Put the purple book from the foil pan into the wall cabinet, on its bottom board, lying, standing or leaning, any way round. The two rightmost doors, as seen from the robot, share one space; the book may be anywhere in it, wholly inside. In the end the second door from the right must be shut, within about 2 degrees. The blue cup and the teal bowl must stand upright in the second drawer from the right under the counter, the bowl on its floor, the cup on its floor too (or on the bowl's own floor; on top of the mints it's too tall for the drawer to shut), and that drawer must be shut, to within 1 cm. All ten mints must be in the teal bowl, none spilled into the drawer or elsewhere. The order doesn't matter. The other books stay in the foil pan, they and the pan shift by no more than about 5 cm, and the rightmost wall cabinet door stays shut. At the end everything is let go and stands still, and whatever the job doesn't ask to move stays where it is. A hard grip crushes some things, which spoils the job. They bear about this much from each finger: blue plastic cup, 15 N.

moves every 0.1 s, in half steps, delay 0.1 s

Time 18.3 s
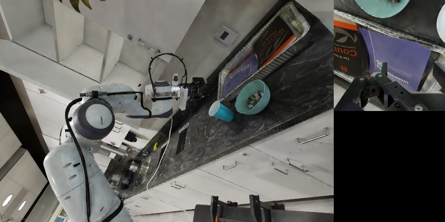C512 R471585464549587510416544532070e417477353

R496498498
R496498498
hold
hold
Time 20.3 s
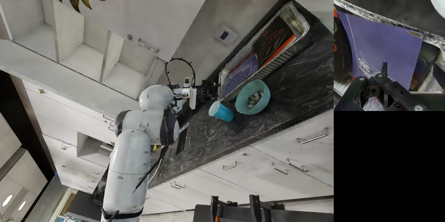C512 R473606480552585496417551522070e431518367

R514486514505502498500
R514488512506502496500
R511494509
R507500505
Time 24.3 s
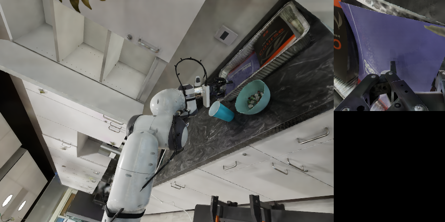C512 R488617481562578498423561518047e429528370

R510484502498498490500
R517468501495494481500
R519450501493492471493
R521436502489492465493
R520428500489492463483
R519426495488494462490
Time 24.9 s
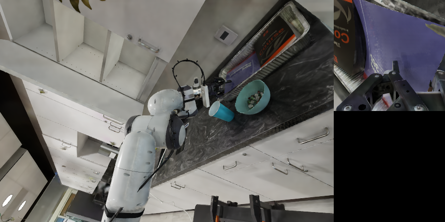C512 R489614482569573498428568514039e428526371

R518426492489494465479
R516430492490496468488
R515430491491496470472
R515430489490496472481
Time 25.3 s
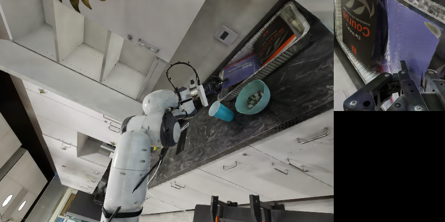C512 R491606482578563498438578508018e426522372

R515408491491496475483
R513386490491498475491
R492364494491498479500
R476344494490496478500
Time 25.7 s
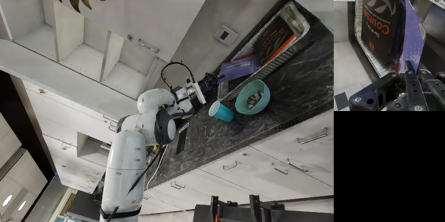C512 R494596482583555498445583506003e425518372

R478368495490496483500
R482402492490498487497
R489438489491500490497
R495464487492500492497
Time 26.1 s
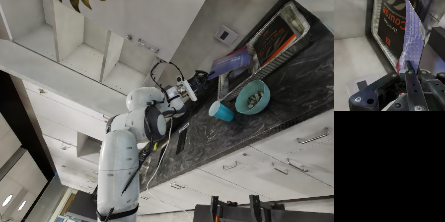C512 R492582483586550498450586504003e424510371

R496474488492500494497
R500474489493500495497
R501472492493500495497
R502474496
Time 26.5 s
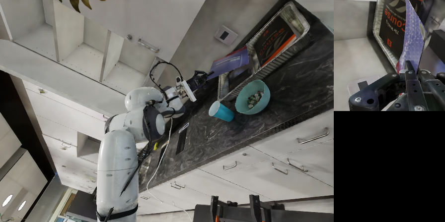C512 R491581482587549497451587502003e424509370

R499482497
R498492499
hold
R500506500
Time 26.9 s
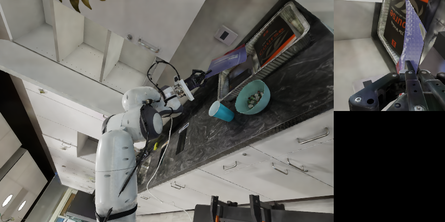C512 R491577481588548496452588501003e423507370

R502506501
R501504503
hold
R498502504
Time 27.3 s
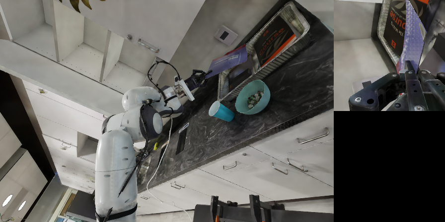C512 R491578481588548496452588500003e423507370

R498502504
R498502504
R500502504
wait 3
R484480480499486508497
R466458458496472516497
R449436435492458525497
R439416412488450528497
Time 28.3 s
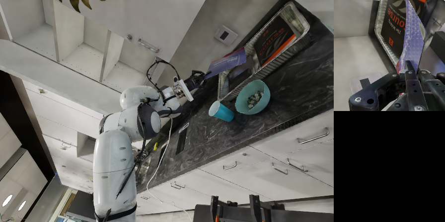C512 R489577480586552500448586498003e425503366

R433408396487448527497
R426410387486446524497
R420416384484446524497
R418420386482446523497
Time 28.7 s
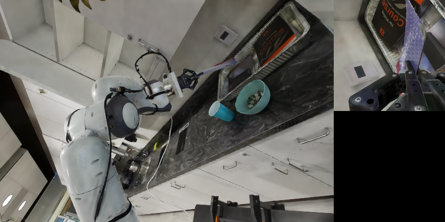C512 R482564471574566517437575481003e430484346

R417420387480448522497
R420416391481448520497
R421414393479450519497
R422412396479450519497
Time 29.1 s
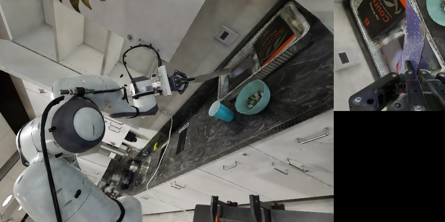C512 R472554456557578526433562459003e427470325

R425412399475452518497
R427410405475452518497
R432410404472454516497
R433406405470454516497
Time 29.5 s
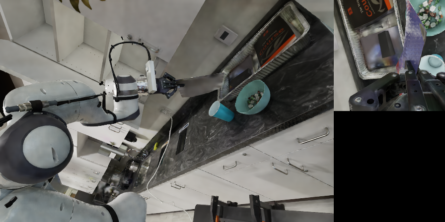C512 R462543440542587524438547437003e422464308

R437400407468456515497
R442394406469456513497
R446388406468456508497
R452380406470456505497
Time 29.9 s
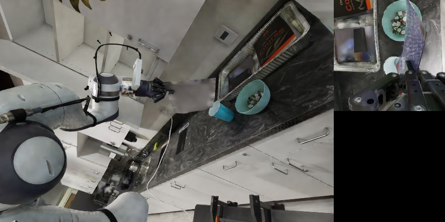C512 R452534426532594511450527418003e423465298

R460372410477454499497
R466366410480450496497
R475364420494448493497
R480366429505446493497
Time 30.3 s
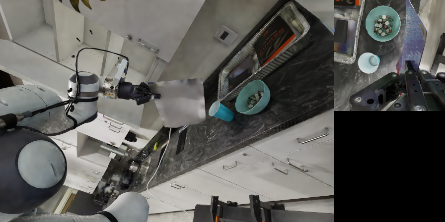C512 R445520413531595502470512405003e424467291

R489372443519446495497
R496380453528446496497
R503390462535448495497
R507394468539448495497
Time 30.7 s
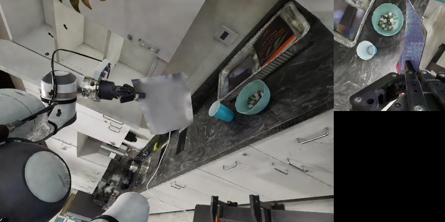C512 R441506406529595513496515401003e427473282

R510398476541450495497
R511398485545450497497
R510398496547450496497
R510396506549450497497
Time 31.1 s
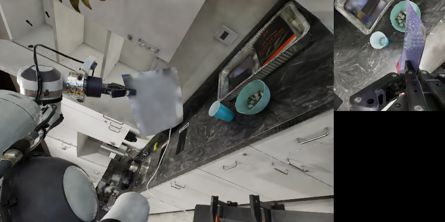C512 R441496403522592531520527406003e434484274

R509396515548450498497
R509394521548450500497
R511392531548450500497
R517386537545450501497
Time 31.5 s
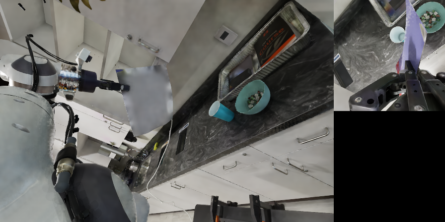C512 R441489405510587549541541419003e440494272

R524386551542448502497
R530386564538448503497
R530392578535452504497
R531394587533458505497
